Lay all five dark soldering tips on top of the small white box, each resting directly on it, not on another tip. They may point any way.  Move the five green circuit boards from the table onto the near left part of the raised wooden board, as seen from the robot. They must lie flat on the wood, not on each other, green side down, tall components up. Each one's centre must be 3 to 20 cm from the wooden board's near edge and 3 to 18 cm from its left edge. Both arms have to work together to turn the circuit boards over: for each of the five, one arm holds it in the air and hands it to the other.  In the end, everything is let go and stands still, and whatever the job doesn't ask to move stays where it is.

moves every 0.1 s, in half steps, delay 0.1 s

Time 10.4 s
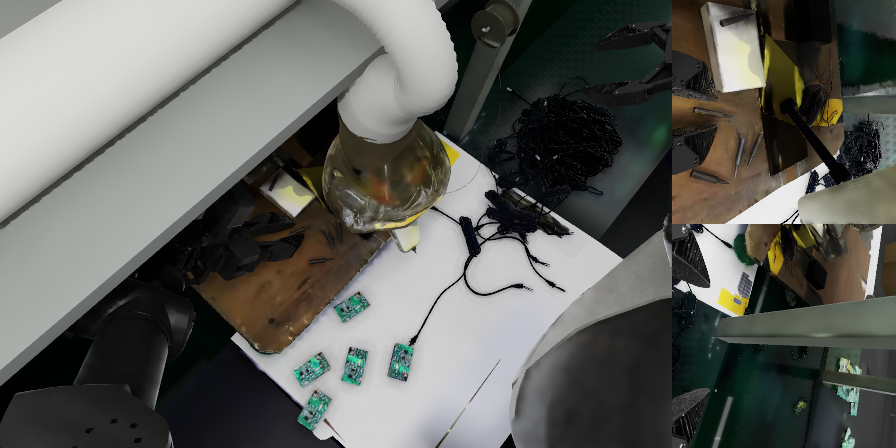C567 R597657390425559532539499592093e652638288 L481690332562564545559500419022e461596238

L500504503500500500478
L501504501500500500478
L503504500500500500486
L501504499499500501495
L501504499499500501495
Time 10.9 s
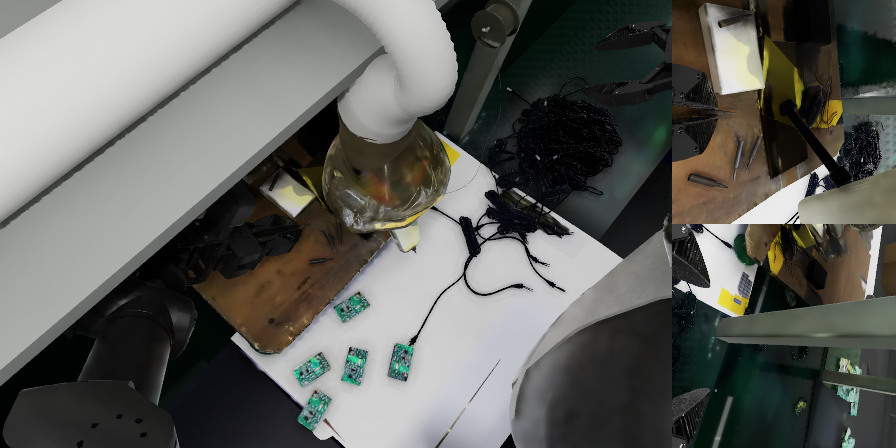C567 R597657390425559532539499592093e652638288 L481690333562564546559500419005e462597238

L501504496500500500495
L501504496
L500504497
L500502497
L500502497
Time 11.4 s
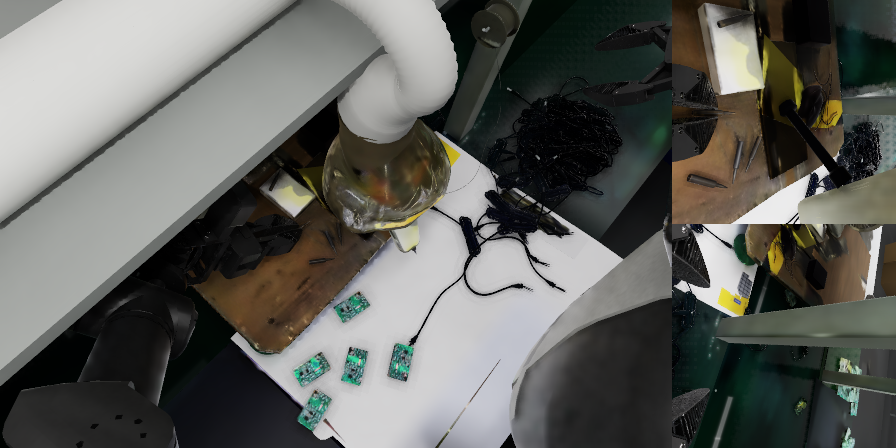C567 R597657390425559532539499592093e652638288 L481690333562564546559501419005e461596237

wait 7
L497484497
L493468496
L480448531504482504495
L469434569510466507495
L476450585511462509495
L479472593513458510495
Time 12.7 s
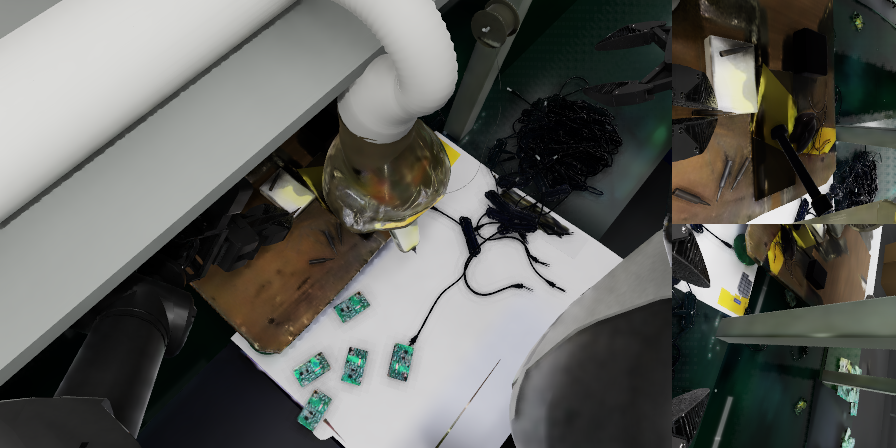C567 R597657390425559532539499592093e652638288 L475684341548566558575504434005e460591235

L490490573510470507495
L499494554508482503495
L498504533506488500495
L498506518503496500495
L497498514
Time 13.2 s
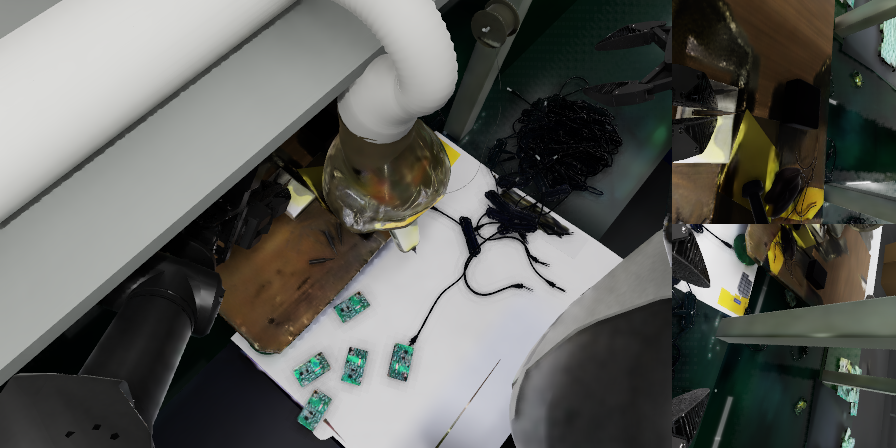C567 R597657390425559532539499592093e652638288 L474686351535565568585509448005e460592238

L497494511
L498494507
L498494507
L498494507
L498494507
L498494507
L499494504
L499494504
L499494504
L500494503
L500496503
L500496503
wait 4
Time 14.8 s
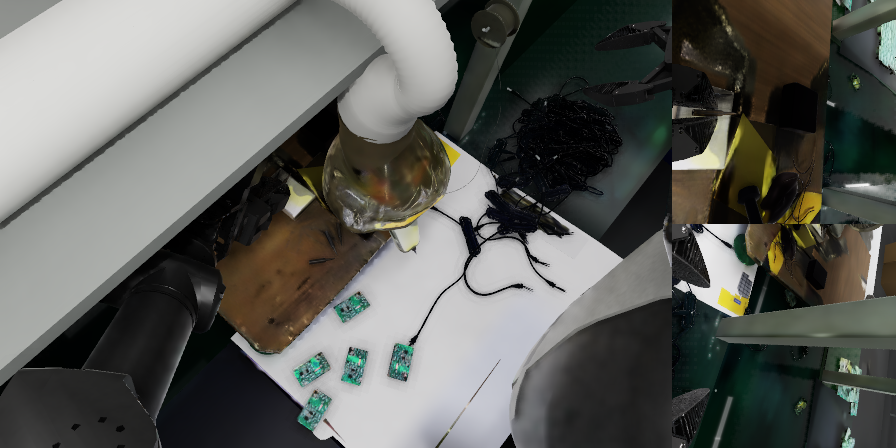C567 R597657390425559532539499592093e652638288 L474686352534564568585510448005e461592239

hold
L500500500500500500514
L500502500
hold
L499502499500500500495
L496486493500500500491
L495470489500500500493
